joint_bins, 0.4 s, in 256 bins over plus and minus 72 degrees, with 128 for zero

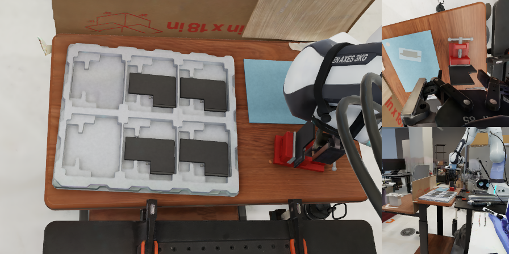R joints -22 14 0 -140 4 154 -102, 455 -174 84, 1 3 -100, -97 23 0, 78. Camera 148 200 851, 38 -19 -91, -9 -98 16

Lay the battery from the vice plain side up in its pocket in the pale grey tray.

108 136 137 139 159 106 91 230
